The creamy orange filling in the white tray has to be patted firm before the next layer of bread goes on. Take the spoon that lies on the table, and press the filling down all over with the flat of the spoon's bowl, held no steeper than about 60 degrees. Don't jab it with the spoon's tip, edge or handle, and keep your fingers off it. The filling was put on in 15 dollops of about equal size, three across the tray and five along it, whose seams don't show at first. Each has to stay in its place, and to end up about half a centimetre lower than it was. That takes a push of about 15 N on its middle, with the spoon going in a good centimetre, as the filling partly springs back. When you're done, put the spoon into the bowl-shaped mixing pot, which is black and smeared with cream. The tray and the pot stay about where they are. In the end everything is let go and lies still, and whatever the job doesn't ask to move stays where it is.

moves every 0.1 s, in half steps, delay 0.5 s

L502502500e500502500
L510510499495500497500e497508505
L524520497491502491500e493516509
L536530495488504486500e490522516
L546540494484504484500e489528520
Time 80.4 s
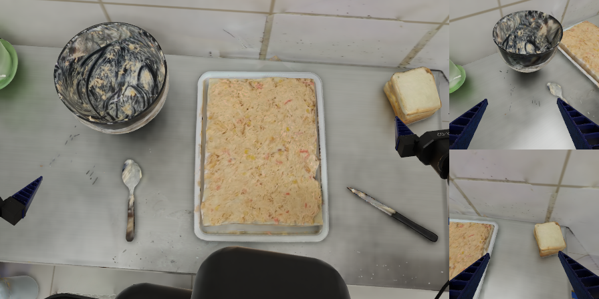C575 R594695321488558580599504513104e609696222 L409693298542558570586500448103e392654186

L555546492479504483500e487534524
L567548488477506481500e486538530
L573552486473506482500e485542536
L576556481469506484500e486544542
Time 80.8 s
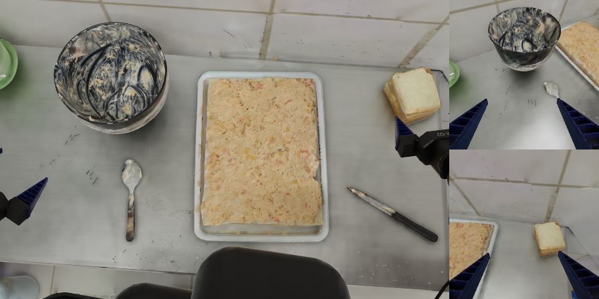C575 R594695321488558580599504513103e609696222 L412696298545559567585495448103e391656188

L580554479468508486500e487544548
L581554476466508489500e486544555
L579552473465508493500e488544560
L574550469465508497500e491542564
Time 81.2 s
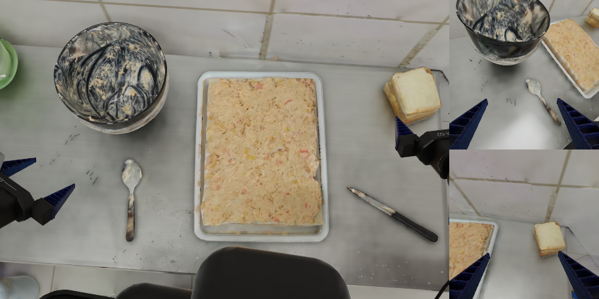C575 R594695321488558580599504513103e609696222 L423706296554563556582475449103e389663193

L567548470466506503500e493536568
L558546470467504509500e494532572
L549542473470504514500e498528573
L539538476473502520500e500524575
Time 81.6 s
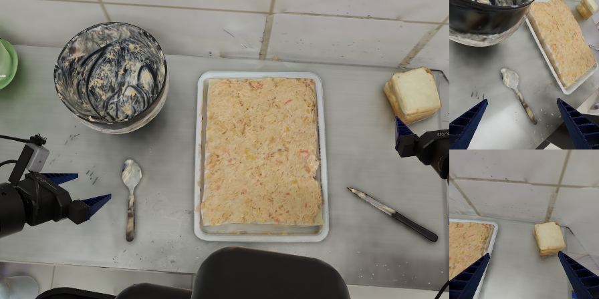C575 R594695321488558580599504513103e609696222 L439718291561570537578456455103e386672203

L527536480477500523500e502518572
L516532486483496525500e504512568
L507528491488494528500e505506566
L500522498490492530500e508502568
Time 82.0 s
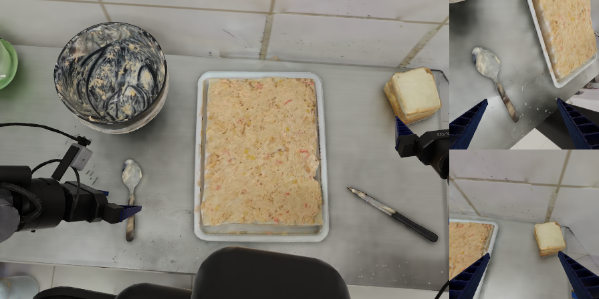C575 R594695321488558580599504513103e609696222 L451729285559579517579449466103e385679217

L493516505494490529500e509498563
L487512510500488528500e508494555
L484508514504488528500e509492549
L482504517506488525500e508492545
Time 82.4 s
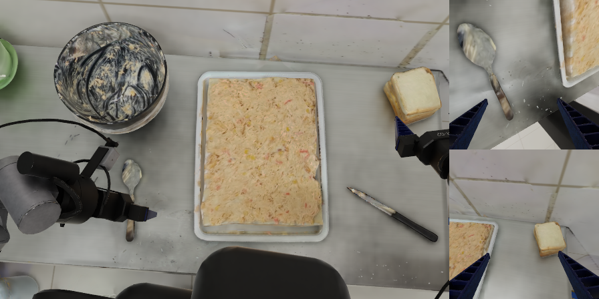C575 R594695321488558580599504513103e609696222 L455736282543590505588459477103e385683232

L482500519507488521500e508490539
L482498519509488519500e507490533
L484496516508490517500e506490527
L488496514506492511500e505490522
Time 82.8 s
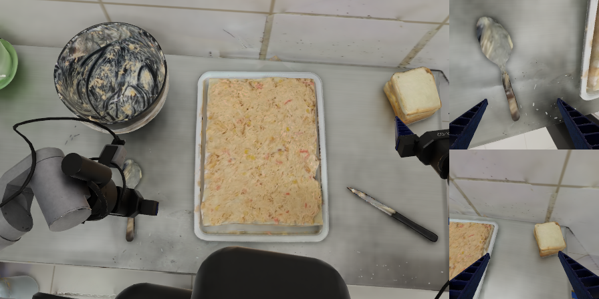C575 R594695321488558580599504513103e609696222 L452740283522597505597479488103e387682244

L490496512505494507500e502492514
L493498507505496505500e501496508
Le503500506
hold
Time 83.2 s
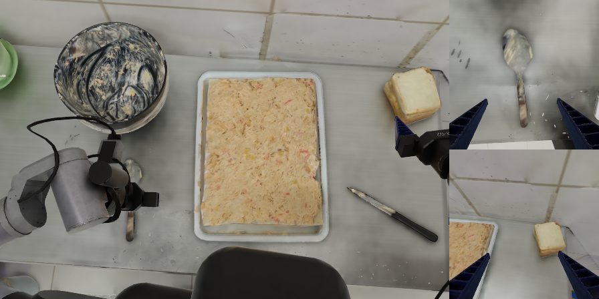C575 R594695321488558580599504513103e609696222 L448740287506599512600495497103e388680252

hold
hold
hold
L500502500500500500460
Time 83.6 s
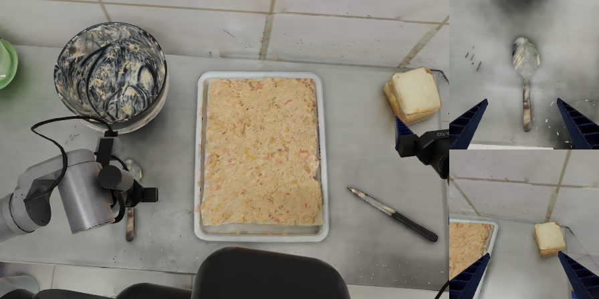C575 R594695321488558580599504513103e609696222 L447739290500599516600500501103e389679255

L502506500500500500460
L504508497498500500460e493472511
L502508498498500500461e490460514
L498506502500500502473
L500506502500500500489
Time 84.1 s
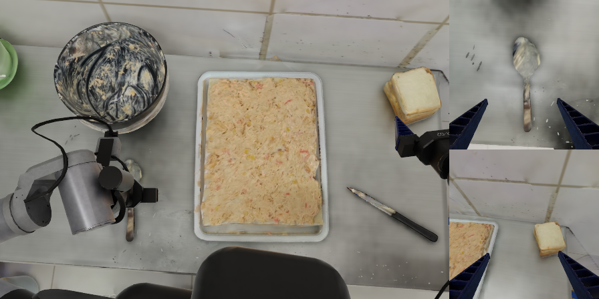C575 R594695321488558580599504513103e609696222 L446739290500599516600500501097e389679255

L502506502e495478507
L502508502e495474509
L500508500
L500506500
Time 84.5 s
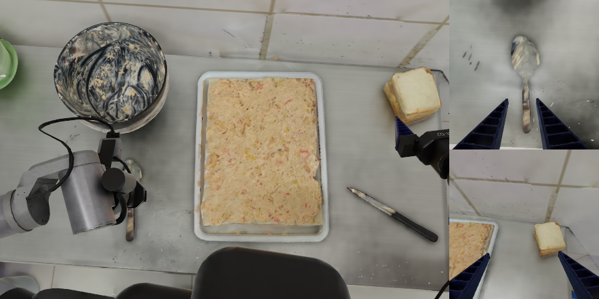C575 R594695321488558580599504513103e609696222 L447741289500599515600500501038e388675257

L500506502
L502508502e499488506
L502508500e499486506
L500506502
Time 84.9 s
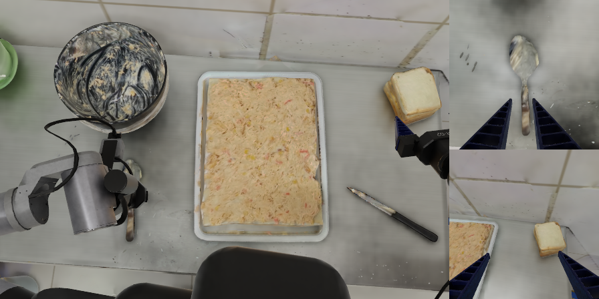C575 R594695321488558580599504513103e609696222 L447742289500599515600500500032e388672258

L500506502
L502506502
L502508502
L502508500e499492504
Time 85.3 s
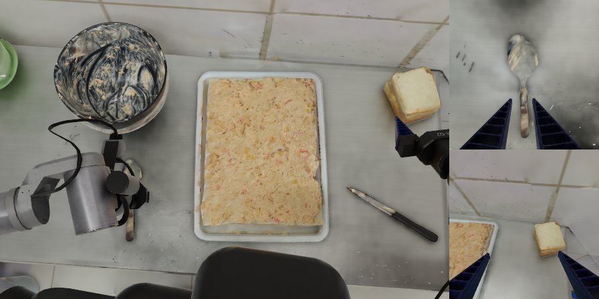C575 R594695321488558580599504513103e609696222 L448743289500599515600500500032e388671259

L500508500e499490504
L498506502
L500506502
L500508502
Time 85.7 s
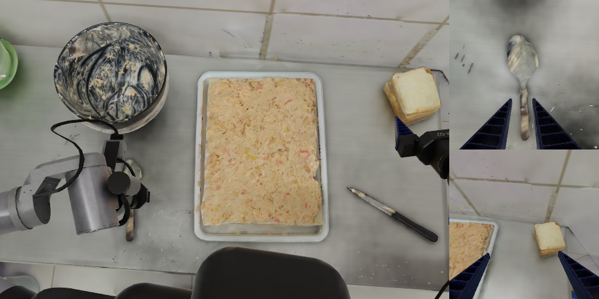C575 R594695321488558580599504513103e609696222 L448744289500599516600500500032e388671259

L502508500
L502508500
L500508500
L500508500
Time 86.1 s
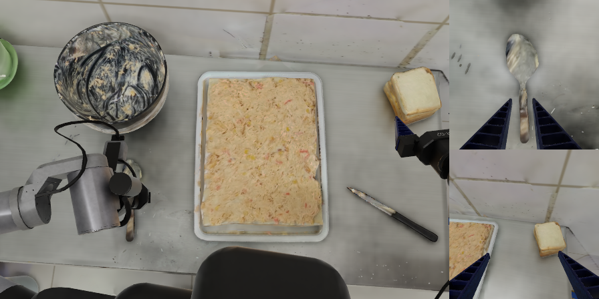C575 R594695321488558580599504513103e609696222 L448746289500599515600500501032e388670260

L500508500
L500508500
L500510500
L500508500
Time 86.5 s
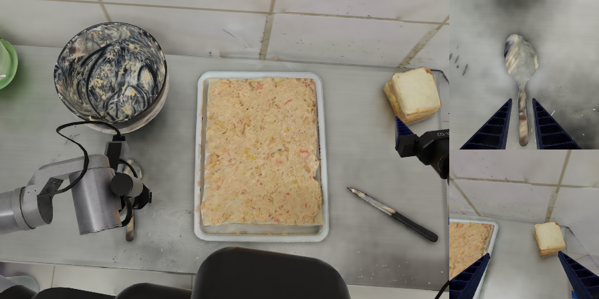C575 R594695321488558580599504513103e609696222 L448747290500599516600500501032e388671259

L500508498e498494502
L500508500
L498506502
L500506502
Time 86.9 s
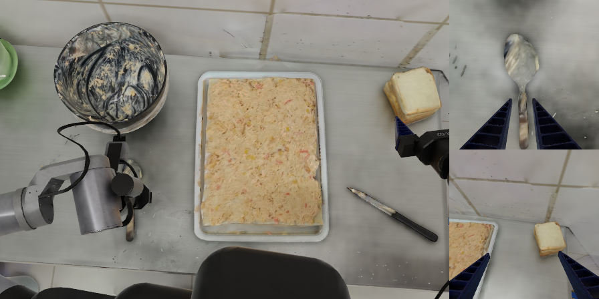C575 R594695321488558580599504513103e609696222 L448748290500599516600500501032e388672259

L500506500
L500504500
L500506500
L500508500
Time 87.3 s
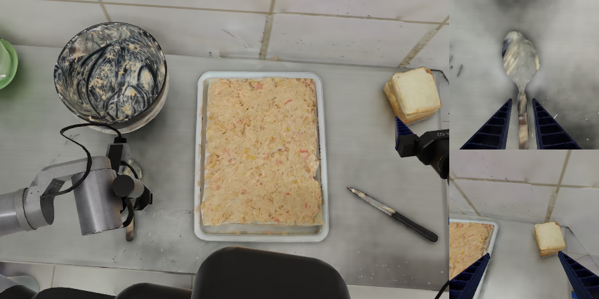C575 R594695321488558580599504513103e609696222 L448750289500599515600500501032e388672259

L500500500
hold
hold
hold
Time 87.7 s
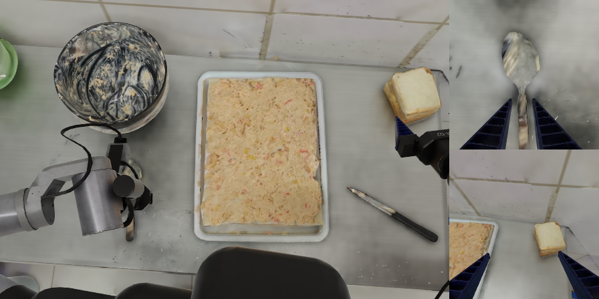C575 R594695321488558580599504513103e609696222 L448750289500599516600500501032e388672259

L500500500500500500469
L500500500500500500469
L500500500500500500483
L500500500500500500489
L500500500500500500489
L500500500500500500489
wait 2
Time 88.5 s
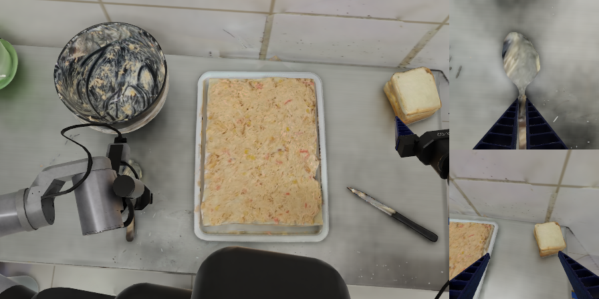C575 R594695321488558580599504513103e609696222 L448750289500599516600500501012e389672260

L522462497498488498490
L544424494495476497490
L569412504499470496490
L577422503499468496490
L579434505499468494490e566482582
L572442508497466496490e563462574
L559452514497466496490
L553458515497466496490
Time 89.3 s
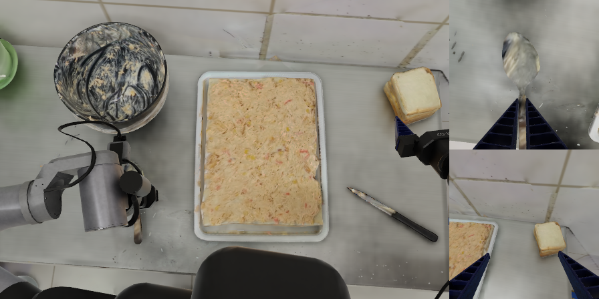C575 R594695321488558580599504513103e609696222 L454741288498599512599500514012e393672266

L541464518495466497490
L536468523495466495490e522452525
L526472527495464497490e509444519
L521474531496464499490
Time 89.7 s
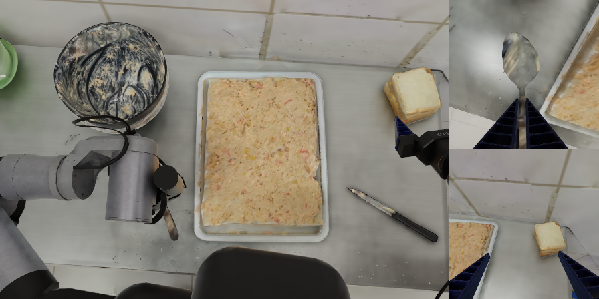C575 R594695321488558580599504513103e609696222 L469728288499600509592498539012e406671281

L524476527495464497490
L524476527495464495490e510464511
L524474527495464495490e507454509
L520476529495462497490
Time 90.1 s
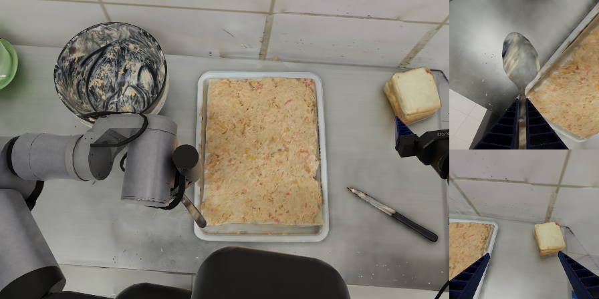C575 R594695321488558580599504513103e609696222 L478721291500600504579497562012e414666287

L522476527495464497490
L524476527495466497490e513464506
L514484516498480498490e505468503
L501494508500494500490
